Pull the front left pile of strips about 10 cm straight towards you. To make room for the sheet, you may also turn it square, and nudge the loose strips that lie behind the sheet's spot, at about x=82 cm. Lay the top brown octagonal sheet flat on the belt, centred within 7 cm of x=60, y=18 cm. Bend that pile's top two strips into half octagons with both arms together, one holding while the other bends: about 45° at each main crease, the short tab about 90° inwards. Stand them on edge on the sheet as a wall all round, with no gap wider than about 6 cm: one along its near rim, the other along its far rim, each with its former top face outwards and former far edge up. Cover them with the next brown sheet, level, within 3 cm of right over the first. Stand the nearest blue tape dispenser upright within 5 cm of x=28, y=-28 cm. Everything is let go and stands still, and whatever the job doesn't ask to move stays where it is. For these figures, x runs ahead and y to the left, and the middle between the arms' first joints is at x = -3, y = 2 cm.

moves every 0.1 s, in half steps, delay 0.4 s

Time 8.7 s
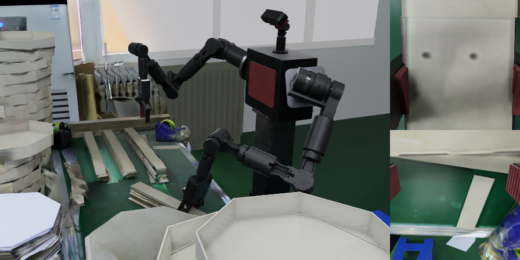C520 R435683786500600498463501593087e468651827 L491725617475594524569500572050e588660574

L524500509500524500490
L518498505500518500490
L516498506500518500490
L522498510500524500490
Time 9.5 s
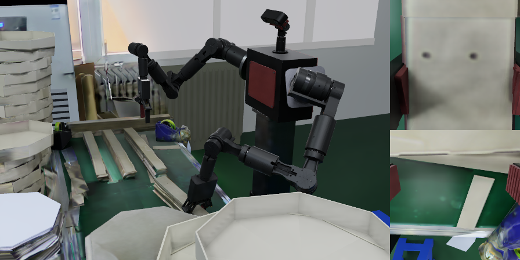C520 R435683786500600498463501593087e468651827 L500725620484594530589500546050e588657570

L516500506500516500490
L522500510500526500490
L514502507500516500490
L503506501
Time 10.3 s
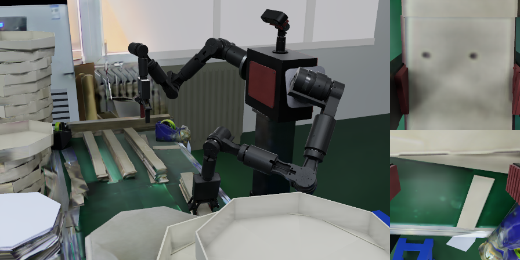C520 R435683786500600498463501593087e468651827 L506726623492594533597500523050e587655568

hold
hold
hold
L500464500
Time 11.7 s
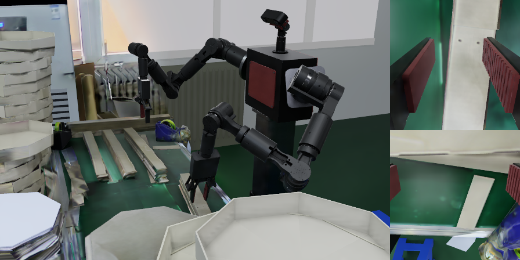C520 R435683786500600498463501593087e468651827 L502699615489594532593498537040e580648563

L460436424502462499500
L461436421502464499500
L461436421502466499500
L462436423502466499500
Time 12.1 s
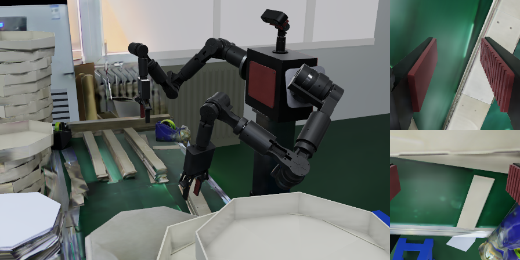C520 R435683786500600498463501593087e468651827 L494685598483594528577495564040e576640558

L460436424503468501500
L476462456501482502500
L494486485500494500500
hold
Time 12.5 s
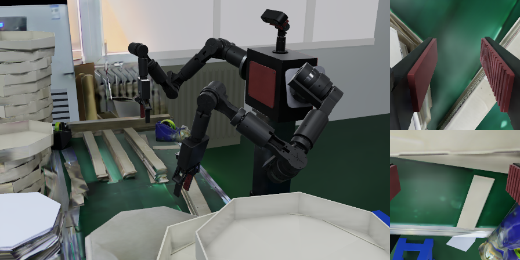C520 R435683786500600498463501593087e468651827 L486673582477594525558493581040e572634555

hold
hold
hold
L494502496500496500500e500500500
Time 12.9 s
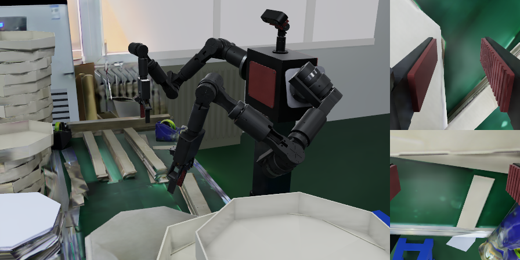C520 R435683786500600498463501593087e468651827 L483668576474594523551493586040e570630554

L475504487504484500500e497496499
L451506473509468500500e495490498
L430510454512452502500e492484497
L416514432514440503500e491478495
L407516412516430502500e489476496
L406516388517424504500e485472496
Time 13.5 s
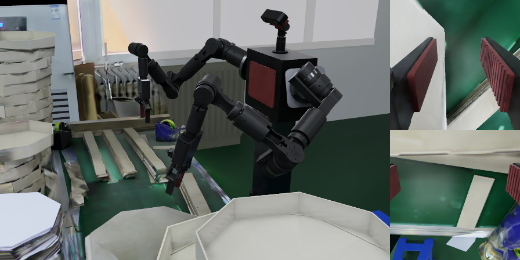C520 R435683786500600498463501593087e468651827 L478669574472593524540489591040e569628554

L410514367517420508500e487472495
L418512346516416511500e489470496
L434510333514418511500e488470497
L451504327513422514500e488470497
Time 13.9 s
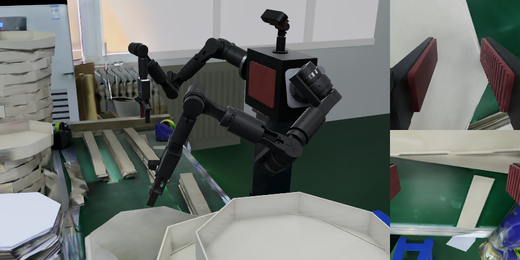C520 R435683786500600498463501593087e468651827 L459672557460590518492477597040e567624553

L468498331511430515500e490472498
L484494343508438514500e492474497
L494490365506448515500e495480498
L501490397503462512500e497488499
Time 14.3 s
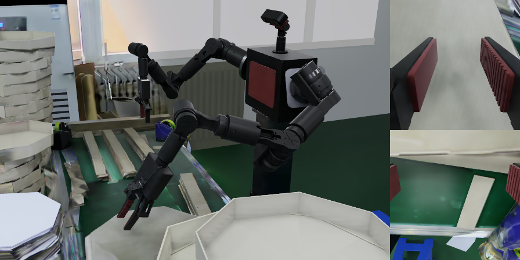C520 R435683786500600498463501593087e468651827 L446674528448585502446465576040e565619553

L504494439501478506500e499492498
L503498477501492502500e500496500
L500500496
hold
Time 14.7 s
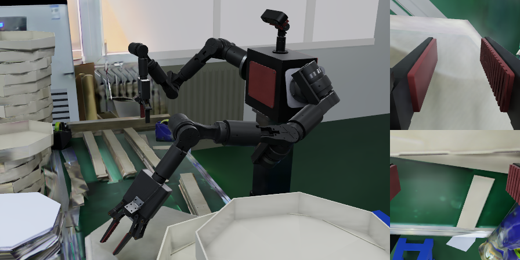C520 R435683786500600498463501593087e468651827 L443673496442580482423453543040e564615552

hold
hold
L497506493e493500503
L489520481e475496513
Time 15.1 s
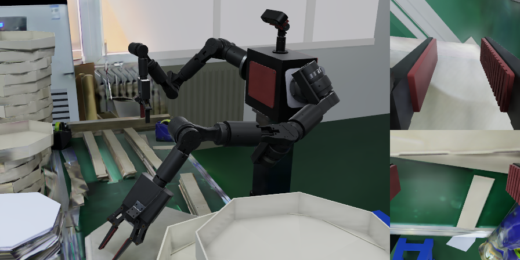C520 R435683786500600498463501593087e468651827 L443672493442579480421453540040e563614552

L487532475e462494523
L488528483e468494521
L493514494e484498509
L496502500
hold
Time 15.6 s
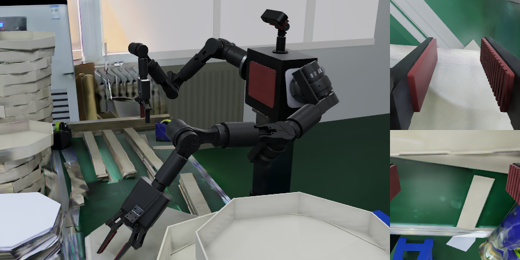C520 R435683786500600498463501593087e468651827 L442675490442579480422453540040e561613554

hold
hold
L501500502
L502500504
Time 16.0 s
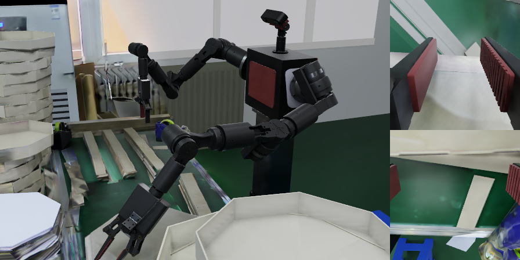C520 R435683786500600498463501593087e468651827 L441678489442579480421453540040e557612556

L502502506
L503502503
L503502503
L501502502
L501504502
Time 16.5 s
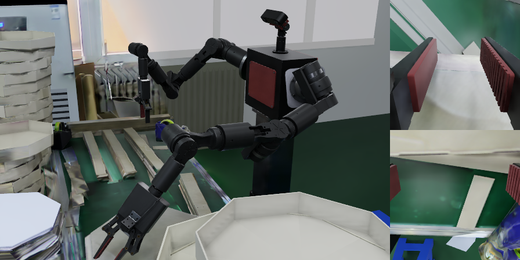C520 R435683786500600498463501593087e468651827 L440677490442579480422452540040e557613556

L500506500
L500506500
L500504500
L500506500
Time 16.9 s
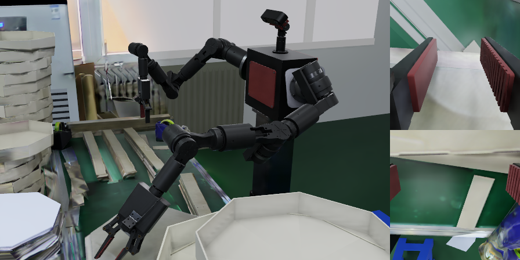C520 R435683786500600498463501593087e468651827 L441678490442579480422452540040e558614555

L500506500
L501506502
L501506502
L500506500
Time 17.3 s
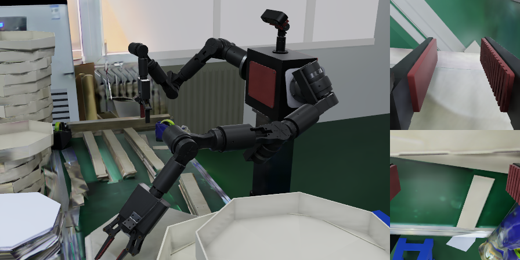C520 R435683786500600498463501593087e468651827 L441678490442579480422452540040e558614555

L500504500
L501504502
L500506500
L500506500
